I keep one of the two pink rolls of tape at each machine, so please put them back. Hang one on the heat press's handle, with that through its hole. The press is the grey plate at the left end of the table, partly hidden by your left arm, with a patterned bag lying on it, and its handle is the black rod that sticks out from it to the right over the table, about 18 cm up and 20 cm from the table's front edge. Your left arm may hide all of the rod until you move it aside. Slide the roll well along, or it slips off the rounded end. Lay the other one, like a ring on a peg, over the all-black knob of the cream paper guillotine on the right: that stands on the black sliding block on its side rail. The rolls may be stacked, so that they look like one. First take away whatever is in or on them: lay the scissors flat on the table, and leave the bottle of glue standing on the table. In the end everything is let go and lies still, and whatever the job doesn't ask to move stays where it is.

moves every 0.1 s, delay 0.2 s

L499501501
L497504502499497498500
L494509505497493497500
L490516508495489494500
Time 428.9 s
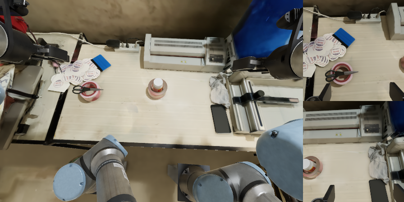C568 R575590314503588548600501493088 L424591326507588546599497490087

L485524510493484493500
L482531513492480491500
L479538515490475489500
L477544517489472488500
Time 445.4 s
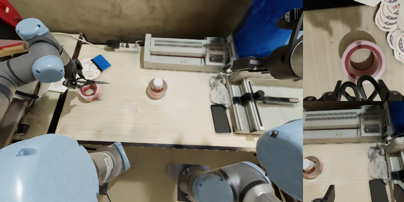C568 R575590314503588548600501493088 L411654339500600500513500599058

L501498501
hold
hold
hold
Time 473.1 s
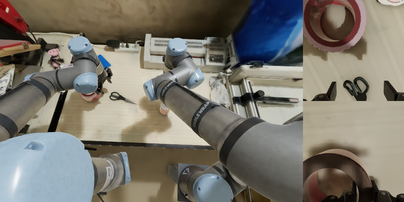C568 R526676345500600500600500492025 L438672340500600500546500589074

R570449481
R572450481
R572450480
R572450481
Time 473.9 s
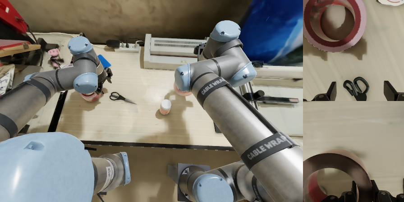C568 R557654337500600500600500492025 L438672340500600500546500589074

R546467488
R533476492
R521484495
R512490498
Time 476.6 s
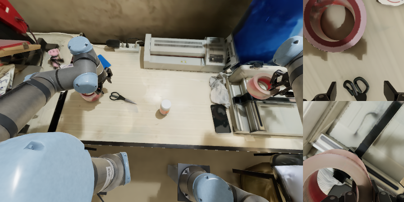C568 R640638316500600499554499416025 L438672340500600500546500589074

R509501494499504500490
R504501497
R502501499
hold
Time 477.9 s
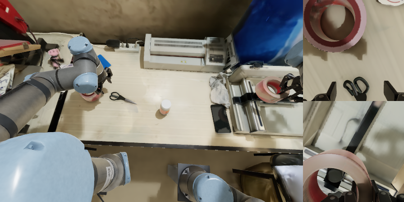C568 R647639312500600498545499411025 L438672340500600500546500589074

R499516501
R500516501502500500490
R500515500
R500515500
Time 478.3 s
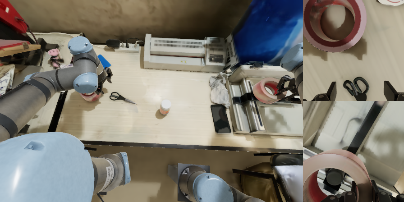C568 R647643312500600500546500411025 L438672340500600500546500589074

R500514500
R500514500
R500513500
R500512499
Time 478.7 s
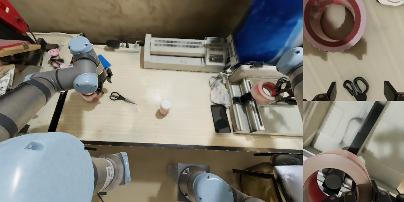C568 R647646313500600501546501411025 L438672340500600500546500589074

R500509499
R500508499
R500507499
R500507500
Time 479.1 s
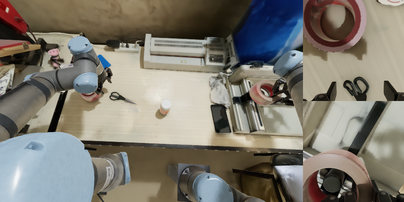C568 R647649313500600501546501411025 L438672340500600500546500589074

R500507500
R500507500
R500507499
R500506499
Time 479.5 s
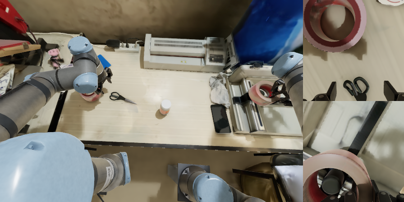C568 R647650313500600501546501411025 L438672340500600500546500589074

R500505499
R500505499
R500504499
R500505500
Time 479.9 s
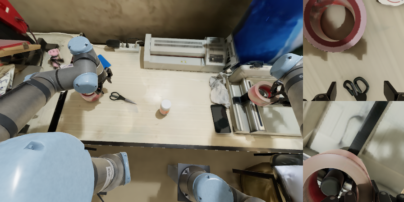C568 R647651313500600501546501411025 L438672340500600500546500589074

R500505500
R500505500
R500505499
R499505499
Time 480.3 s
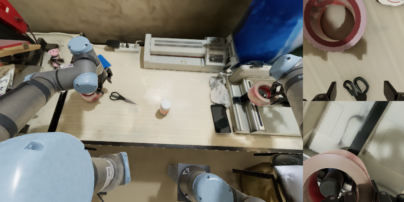C568 R647652313500600501546501411025 L438672340500600500546500589074

R499505499
R500505499
R500504500
R500503500
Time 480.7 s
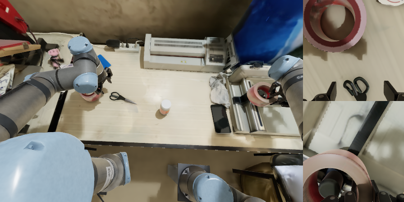C568 R647653313500600501546501411025 L438672340500600500546500589074

R500502500
hold
hold
R500501499500500500514
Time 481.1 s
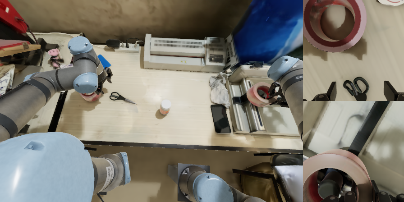C568 R647654313500600501546501411025 L438672340500600500546500589074

R500500499500500500511
R501500498500500500511
R501500498500500500511
R501488498500500500505
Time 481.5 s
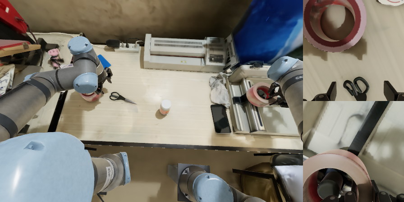C568 R647654313500600501546501411027 L438672340500600500546500589074

R501476498
R500456499500500500540
R500439500500500500540
R500434500500500500540
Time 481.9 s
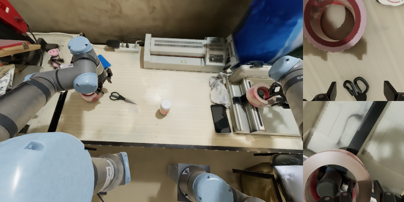C568 R647654312500600501546501411036 L438672340500600500546500589074

R500434500500500500540
R500444499500500500538
R500454499501500500524
R500468499501500500512
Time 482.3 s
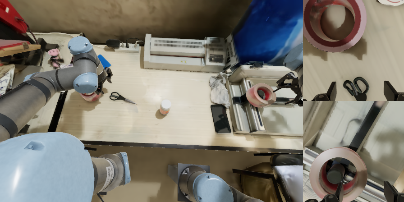C568 R647638312500600501546501411070 L438672340500600500546500589074

R500480500501500500512
R500488500
R500493500
R500496500
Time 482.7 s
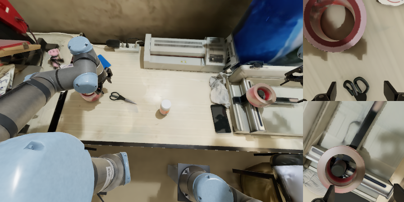C568 R647630312500600501546501411088 L438672340500600500546500589074

R500497500
R500498500
hold
hold
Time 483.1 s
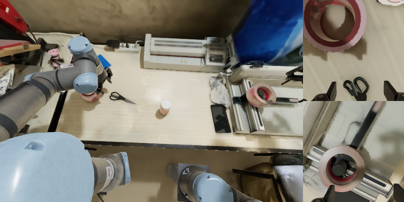C568 R647629312500600501546501411088 L438672340500600500546500589074

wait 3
L498500501499501499500
L493501505495505496500
L485501510489510493500
L476502515484515487500
L467501518480520482500
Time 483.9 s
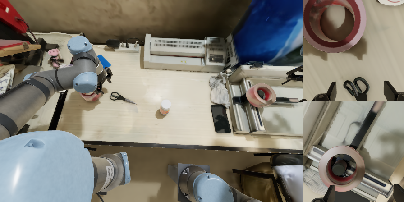C568 R647629312500600502546502411088 L438672341500600499547500588074

L461499520478522477500
L458496519479523473500
L459494517481521471500
L463493514485518473500
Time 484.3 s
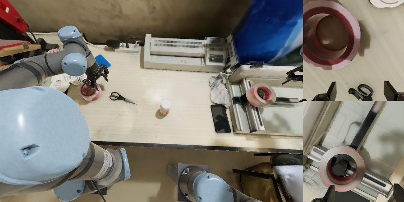C568 R647629312500600502546502411088 L431672345512598482561507579074

L471494510489513478500
L480495506493508485500
L488497503496505491500
L494499502498502495500
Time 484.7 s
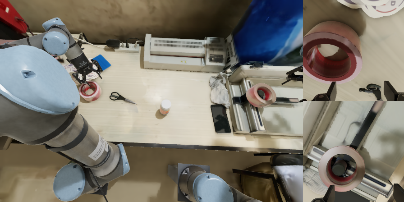C568 R647629312500600502546502411088 L423671348527590466573504568074

L497500501499501497500
hold
hold
hold
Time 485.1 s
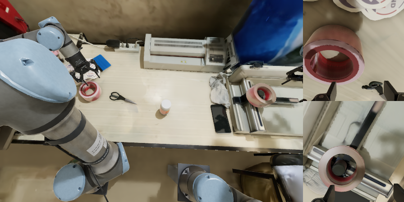C568 R647629312500600502546502411088 L420670349532587462576500565074

hold
hold
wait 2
L500505500500500500474
L500509500500500500475
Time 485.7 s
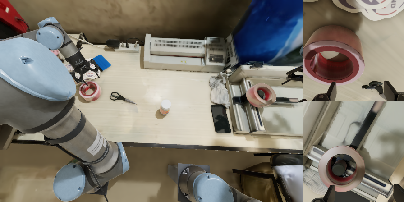C568 R647629312500600501546501411088 L420670349533586462576500565074

L500510500500500500475
L500512500
L500513500500500500487
L500513500
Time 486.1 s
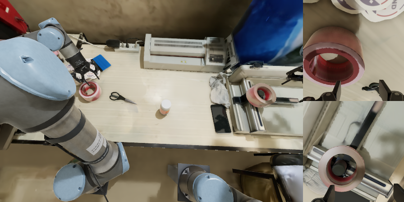C568 R647629312500600501546501411088 L420672350533586462576500565055

L501513500
L501513499
L501513499
L501512499
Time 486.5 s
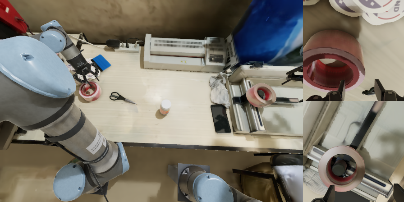C568 R647629312500600501546501411088 L420675350533586462576500565048

L500511499
L500510500
L500509500
L500508500
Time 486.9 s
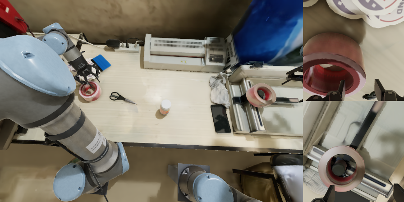C568 R647629312500600501546501411088 L420677350533586462576500565048

L500507500
L501507499
L501506499
L501505499
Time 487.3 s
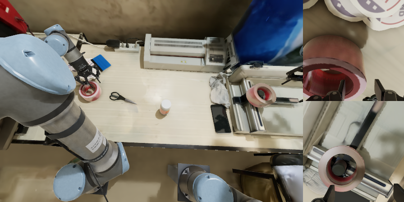C568 R647629312500600501546501411088 L420679350533586462576500565048

L500505500
L500505500
L500505500
L500505500
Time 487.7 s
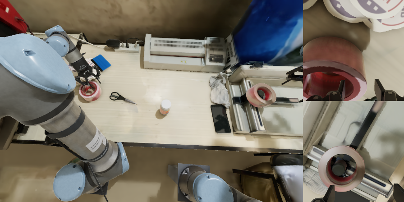C568 R647629312500600501546501411088 L420681350533586462576500565048

L501505499
L501504499
L501504499
L501504499
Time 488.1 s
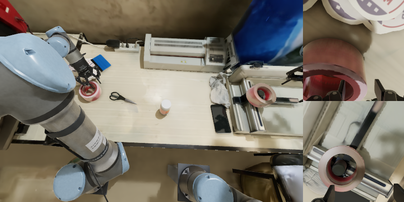C568 R647629312500600501546501411088 L420682350533586462576500565048

L500504500
L500503500
hold
L500501500500500500460
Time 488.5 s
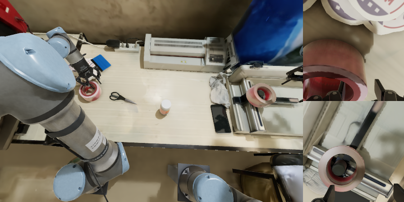C568 R647629312500600501546501411088 L420682350533586462576500565048

L500500500500500500460
L500500499500500500460
L501499499
L501499499500500500464
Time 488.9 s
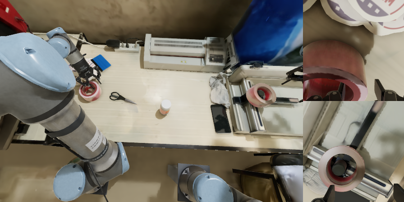C568 R647629312500600501546501411088 L420683350533586462576500565042

L500499500500500500475
L500499500500500500475
L500499500500500500475
L500486500
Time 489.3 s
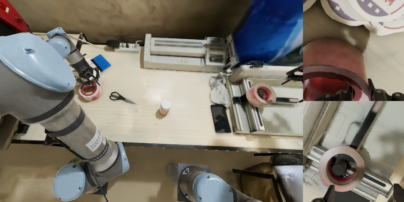C568 R647629312500600501546501411088 L420683350533586462576500565025

L500473500
L500450500
L500432501
L500419501
L500410500
L500429500
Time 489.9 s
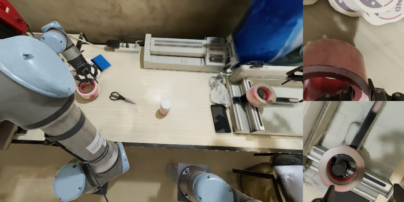C568 R647629312500600501546501411088 L420673349533586462576500565025

L500428500
L500426500
L500426500
L500425500
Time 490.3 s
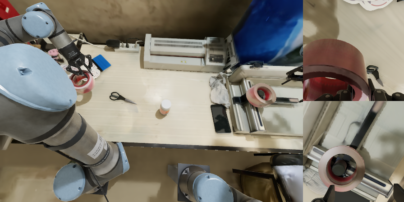C568 R647629312500600501546501411088 L420654349533586462576500565025

L500434500
L500443500
L500459500
L500474500
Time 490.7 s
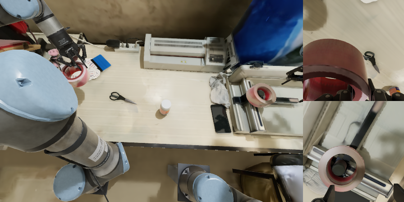C568 R647629312500600501546501411088 L420637350533586462576500565025

L500485500
L500492500
L500495500
L500497500
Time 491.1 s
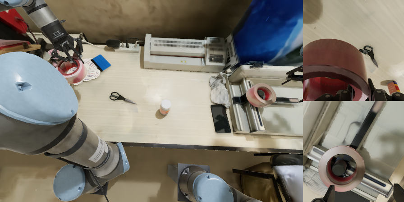C568 R647629312500600501546501411088 L420630349533586462576500565025

hold
hold
hold
hold
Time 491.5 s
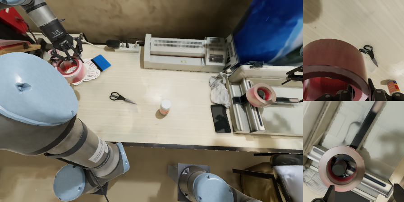C568 R647629312500600501546501411088 L420629349533586462576500565025

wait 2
L498503499499500501490
L495511494497500505490
L489522488493499511490
L482535479489498519490
L474546471486497527490
L466554465484496535490
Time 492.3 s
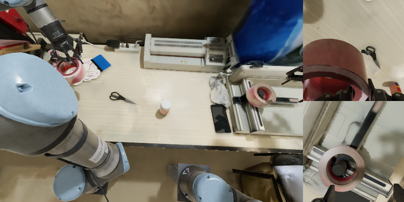C568 R647629312500600501546501411088 L419630349531587461575502566025

L459559460484496543490
L453559458486496549490
L448556457489496555490
L446550459493497559490
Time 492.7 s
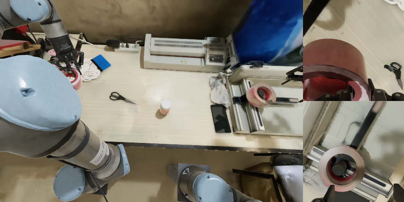C568 R647629312500600501546501411088 L411643340507586450568532566025

L446541463498498562490
L449531467503499563490
L454520472508501562490
L460511477512504559490
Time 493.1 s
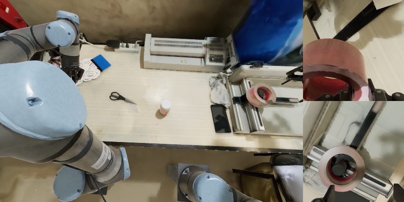C568 R647629312500600501546501411088 L398656330469577444543564564025

L467503482515506554490
L474497487516507548490
L481493490516508541490
L487492493514507533490
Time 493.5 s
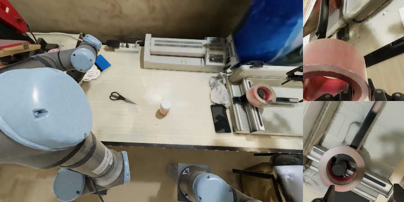C568 R647629312500600501546501411088 L387659325434557451509571570025

L492493496511506523490
L496495497507504515490
L498497499504503508490
L500499499502502504490
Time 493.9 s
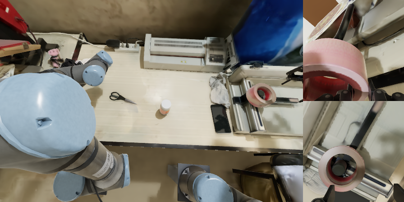C568 R647629312500600501546501411088 L383658323417540461494562578025

hold
hold
hold
hold
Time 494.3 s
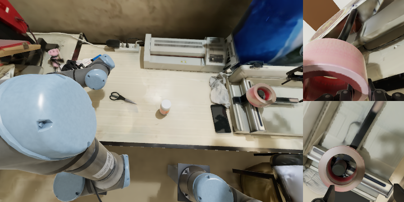C568 R647629312500600501546501411088 L383657322415537464492560580025

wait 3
L494500501
L489501503
L483501504499499501490
L480502504
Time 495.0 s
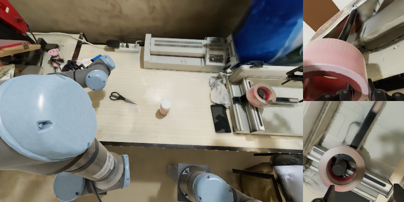C568 R647629312500600501546501411088 L383657323414537464492560580025

L478502504
L477502505
L477501504
L477501504
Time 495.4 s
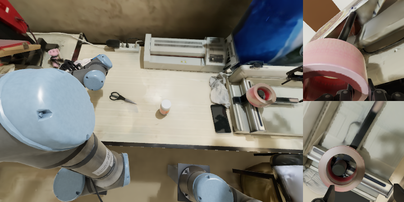C568 R647629312500600501546501411088 L379657323414536464492560580025

L477501503
L477502503500499500490
L477502503
L477502503
